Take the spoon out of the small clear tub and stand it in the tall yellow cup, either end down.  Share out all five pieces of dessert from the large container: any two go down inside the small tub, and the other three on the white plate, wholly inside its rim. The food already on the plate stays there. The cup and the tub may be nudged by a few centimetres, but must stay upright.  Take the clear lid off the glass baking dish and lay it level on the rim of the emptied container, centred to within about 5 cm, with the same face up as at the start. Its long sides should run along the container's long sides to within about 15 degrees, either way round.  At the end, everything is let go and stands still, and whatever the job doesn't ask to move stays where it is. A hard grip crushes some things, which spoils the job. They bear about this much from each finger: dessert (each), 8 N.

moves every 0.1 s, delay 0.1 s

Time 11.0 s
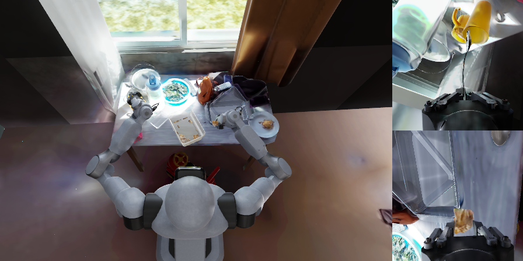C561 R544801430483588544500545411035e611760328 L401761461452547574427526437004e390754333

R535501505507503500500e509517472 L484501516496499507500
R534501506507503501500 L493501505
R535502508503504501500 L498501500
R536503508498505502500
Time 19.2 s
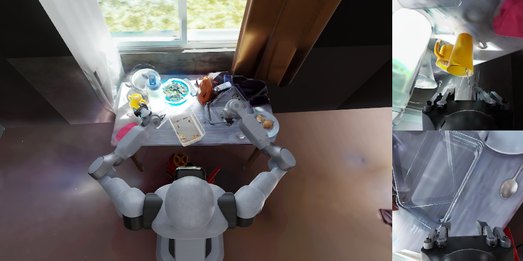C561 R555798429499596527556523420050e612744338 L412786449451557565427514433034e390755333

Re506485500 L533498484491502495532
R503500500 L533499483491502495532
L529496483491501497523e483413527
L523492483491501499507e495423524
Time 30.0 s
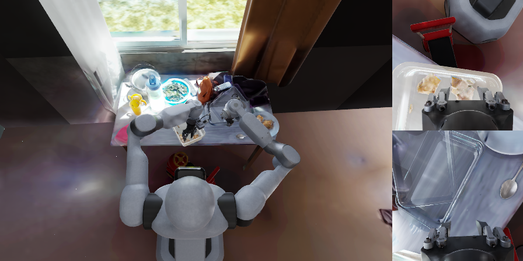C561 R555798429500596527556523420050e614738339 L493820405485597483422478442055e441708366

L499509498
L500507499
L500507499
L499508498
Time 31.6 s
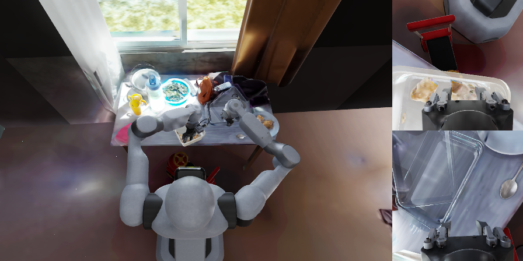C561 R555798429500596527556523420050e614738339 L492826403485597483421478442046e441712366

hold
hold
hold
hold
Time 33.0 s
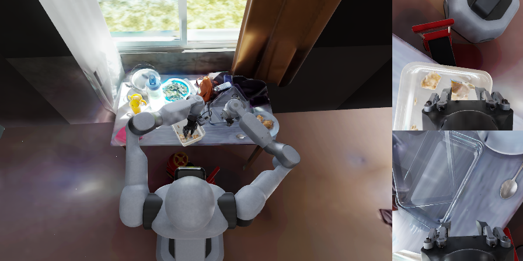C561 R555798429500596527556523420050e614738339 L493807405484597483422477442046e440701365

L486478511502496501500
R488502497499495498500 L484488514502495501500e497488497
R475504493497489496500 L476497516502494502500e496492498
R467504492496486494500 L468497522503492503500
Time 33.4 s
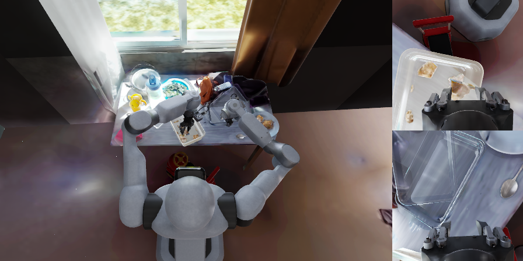C561 R549799427501597525564518426050e610738342 L484801412483597484427477435046e437698364

R469504493497486494500 L468497521502492502500
R471504493497487495500 L468497521502492502500
R471505492497487494500e481492517 L468499521502492503500
R470504493497487494500e479490518 L468500520502493502500
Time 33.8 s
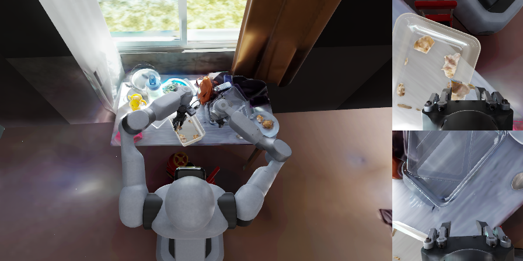C561 R538800424504598521577511437050e603737348 L474800419481597485434477428046e435698364

R470504493497487494500 L468501520502494502500
R471505493496487495500 L467501520502495501500e497501500
R470505492496487494500 L468501520501497501500e499502500
R471504493497487494500 L467500521501497501500
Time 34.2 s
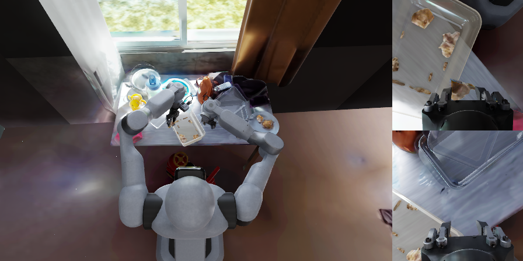C561 R525802421507598517588502452050e595733355 L462801427480597486439477424046e434700364

R471504493497486494500 L468501521501497501500
R484502496498492496500 L480502512
R486502497498494497500 L482502510
R485502497498493497500 L482501511500498500500
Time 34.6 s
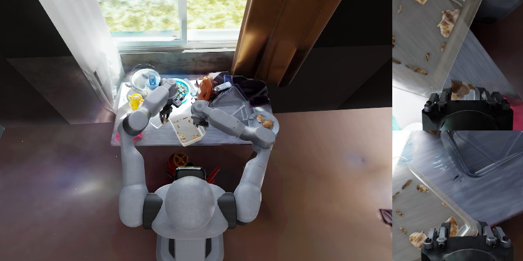C561 R517803419511598515593495465050e586728360 L453802432480597486440477423046e434703364

R481503495498492496500 L480501513
R490502498499495498500 L488501508
R493501499499496498500 L492501506e504499501
R492501499499496498500 L492501506501499500500e505499501
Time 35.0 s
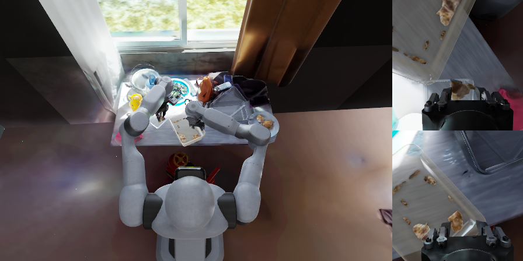C561 R512804417513598514596491473050e581726363 L448803436481597485442477422046e434705365

R490501498499496498500 L489499508
R493501498499497498500 L491498506
R494501499499497498500 L493500505
R494501499500497499500 L494501504
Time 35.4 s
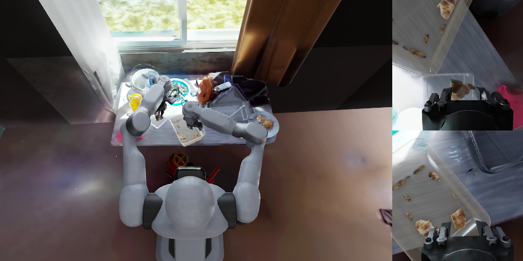C561 R508805416514598513597488479050e578725364 L444803439480597487443477421046e435706365

R494501499500497499500 L494501504
R494501499499497499500 L495500504
R495500500 L497500502
hold
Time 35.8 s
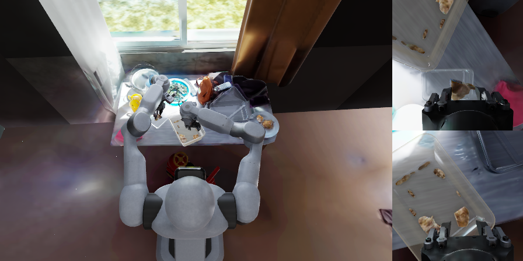C561 R506805416515598513598488482050e576725364 L442803440480597487443477421046e436708365

hold
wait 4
R502514500500497499495 L500513500500499501500
R504527499499493499495 L499526499
R506536498498491499495 L499535497
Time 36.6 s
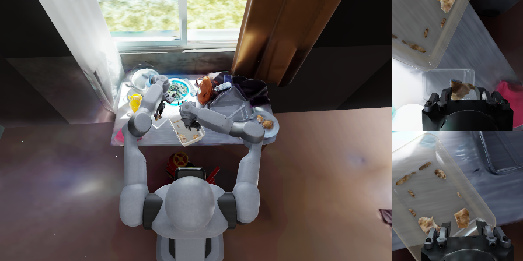C561 R506811416515598513598487489046e576727364 L442809439480597486444477421046e437711366

R506533499498492499500 L498532498499500501500
R505522500499495499500 L498520500
R503516500 L499517501
R502514501 L498515502
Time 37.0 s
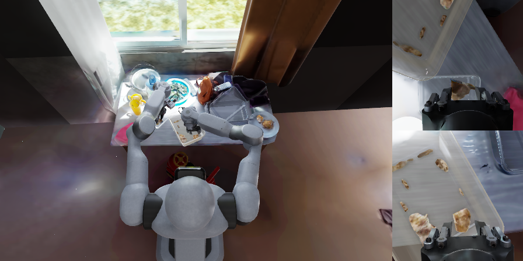C561 R508819416515598513599486495045e576730364 L442818439479597486444476421046e440718366

R503515501e498500500 L499516500
R502511501e498498501 L499512500
R502508502 L499508501
R501507502 L499506501
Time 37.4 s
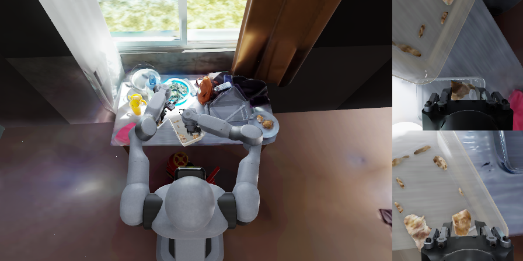C561 R508823417515598513599486495045e576731364 L442822439479597486444476421046e441721366

R502508501 L499505501
R502509500 L499505500
R501509501 L499505501
R501508501 L499506501
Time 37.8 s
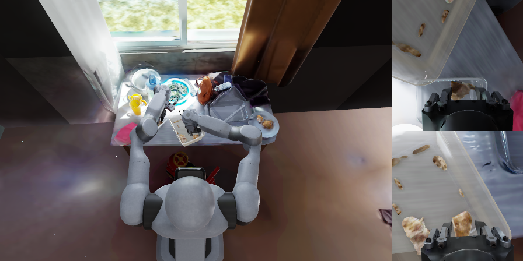C561 R509826417515598513599486495045e575732364 L442824439479597486444476421046e442723366

R501505500 L499504500
R500503500
L499500501501500501514
L498499501501499501507
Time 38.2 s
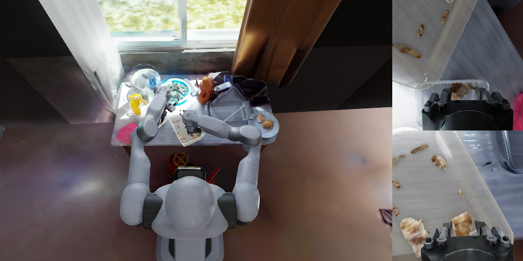C561 R509827417515598513599486495045e575733364 L442825439479597486444476421049e442723366

L498499501
L498499501
hold
hold
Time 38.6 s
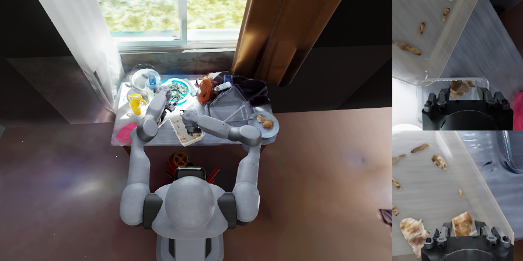C561 R509827417515598513599486495045e575733364 L442825439478597486444476420054e442723366

hold
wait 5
R500500500500500500488 L501487500
R500500500500500500488 L502473501
R500500500500500500491 L501462503
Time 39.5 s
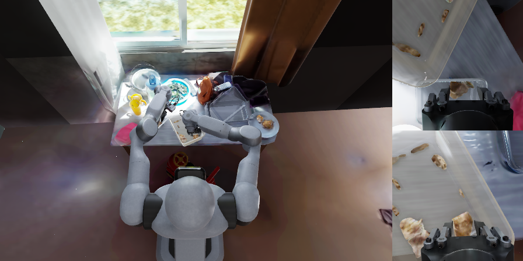C561 R509827417515598513599486495036e575733364 L442818439478596486444476420054e440719366

L500464502
L500472500
L500478500
L500482500
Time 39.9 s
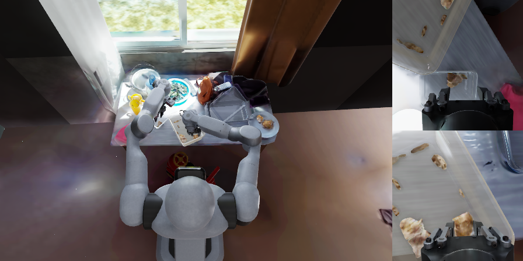C561 R509827417515598513599486495035e575733364 L442809439478597486444476420054e438712366

L500485500
L500488500
L500490500
L499491500
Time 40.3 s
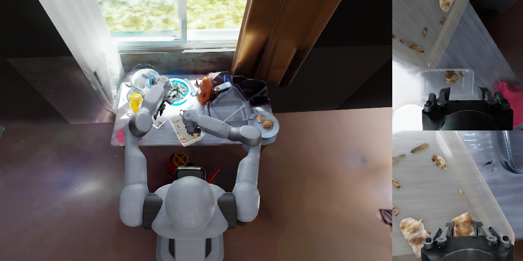C561 R509827417515598513599486495035e575733364 L442804439478597486444476420054e437708366

L499491500
L500491500
L500492500
L500495500
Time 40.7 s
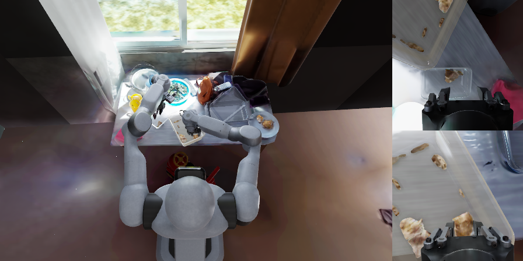C561 R509827417515598513599486495035e575733364 L442801439478597486444476420054e436707365

L500497500
hold
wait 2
R498487498
R496473497
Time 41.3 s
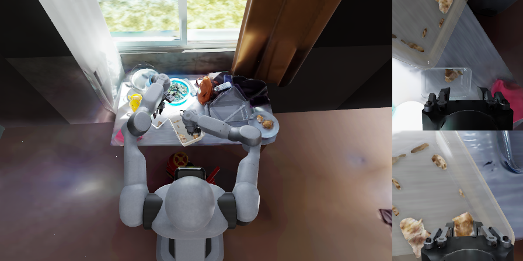C561 R509825416516598512599485495035e576731364 L442800439478597486444476420054e436706365

R495460498
R496454499
R497451499
R496449499
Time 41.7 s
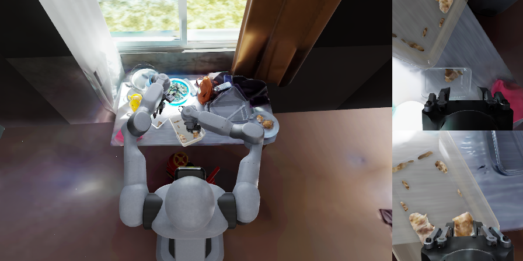C561 R508808416516598513599485495035e577725364 L442800439478597486444476420054e436706365

R497468501
R497488500
R499499498
R499499498
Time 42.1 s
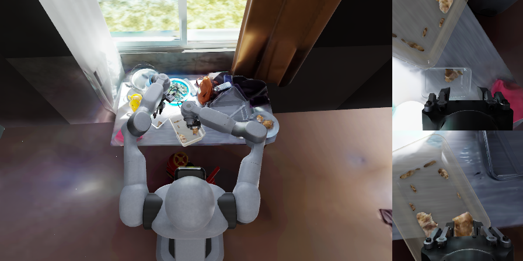C561 R507802416515598514599486495035e578723364 L442800439478597486444476420054e436706365

R499499498
hold
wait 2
R514499504504501500500 L512500493499505499500
R527499508508502500500 L525499486499510499500
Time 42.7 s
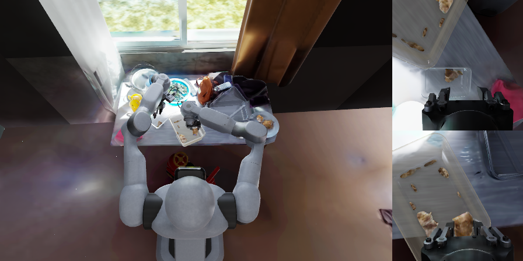C561 R511802417514597518599486493035e582722362 L444800438478597487441476423054e436703365

R534499510509503500500 L533499482499512500500
R532500508509502500500e531488488 L533499480498512500500
R532500508509502500500e531487486 L532500481498512500500
R534497509509502500500 L532500482499512500500
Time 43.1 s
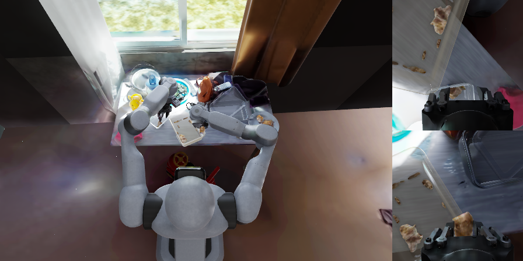C561 R524802421515594529598488488035e593721357 L456799431477597488430475433054e435697364

R532497509509502500500 L534501482499512499500
R533498508509502500500 L534502481499512499500
R532499508509501500500 L533503482499510500500
R533500508509502500500e526494481 L533503481499508500500
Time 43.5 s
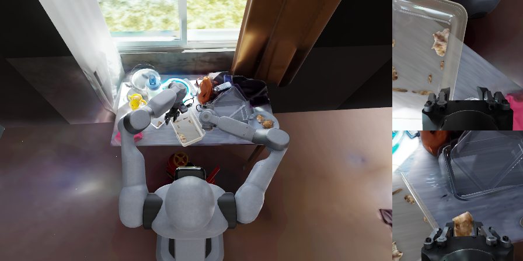C561 R536800424516590540598490484035e603719351 L467800424476597490422475443054e437694363

R532501507509502500500e525493481 L533504482499507500500
R533499507509502500500 L533504482499507500500
R534500506508502500500 L534505482500507500500
R533501506508502500500 L533505482500507500500
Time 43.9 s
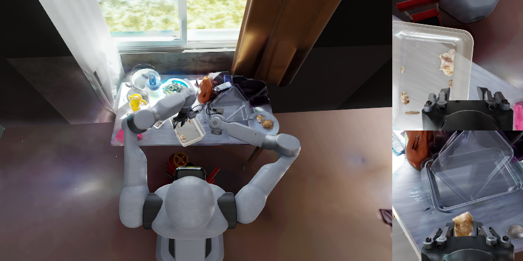C561 R551800428518584552597493479035e614718342 L481802416476597491417475451054e443693363

R533504504504502500500 L532505482499507500500
R533505503 L532505483499507500500e511506502
R535504505498501500500 L520504489500504500500e505507502
R537505505495501500500 L509504494
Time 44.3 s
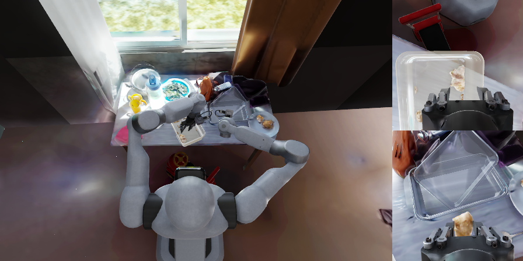C561 R563802429518583552597493478035e620718336 L490803411475597492414475456054e446693363

R536505505494501500500 L501502499
R537504505495502500500
R537505504495502500500e509503488
R537505503495501500500e508503489
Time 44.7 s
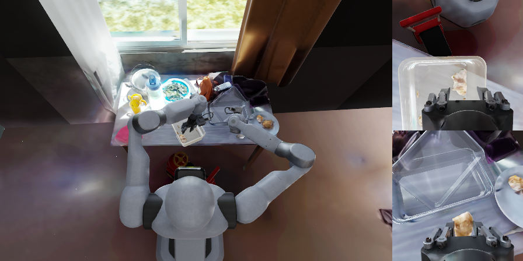C561 R577805429518588545597491477035e623718331 L490803410475597492414474456054e446693364

R535506503495501500500
R536506503495502500500
R536506503495502500500
R537505503495501500500
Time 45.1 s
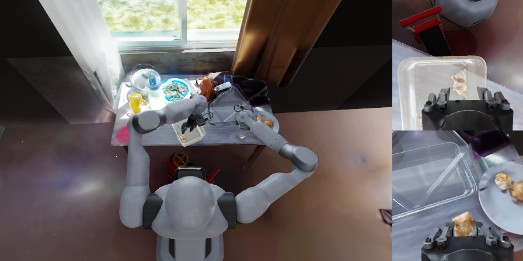C561 R590807429518591538597490477035e626718327 L490803410475597492414474457054e446694364

R537505503495501500500
R538505504495502499500
R538505504495502499500e497481504
R538505504495501500500e491460511
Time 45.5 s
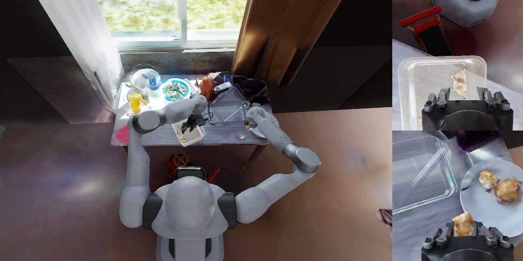C561 R604811430517594530597490477035e624712328 L490803410475597492414474457054e446694364

R540504503495501499500
R544503502494502497500
R542506502494502498500e465451528
R544505503494501497500
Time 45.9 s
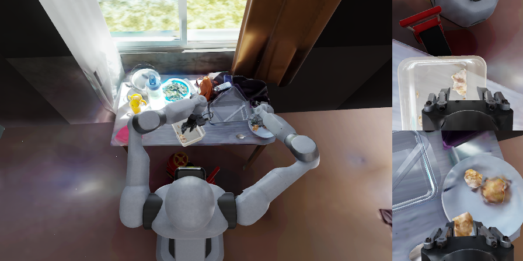C561 R616814430515597521597490478035e617699335 L490803410475597492414474457054e446694364

R542512502496501496500
R535519502499501497500
R519524500
R510522499e491508511
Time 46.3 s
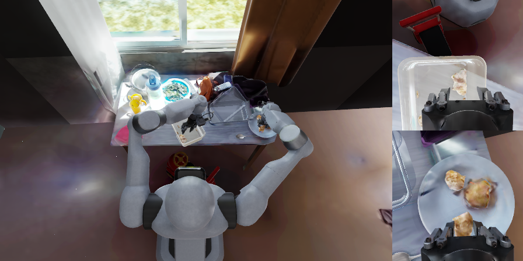C561 R627822430517597519596488477035e609695342 L490803410475597492414474457054e446694364

R503511501e491502509
R503503501
R503499501500500499512
R502499501500500499512
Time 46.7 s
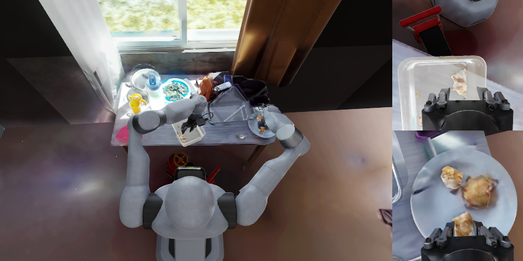C561 R627824430518597519596487477041e608696344 L490803410475597492414474457054e446694364

R501499500500500499510
hold
hold
hold
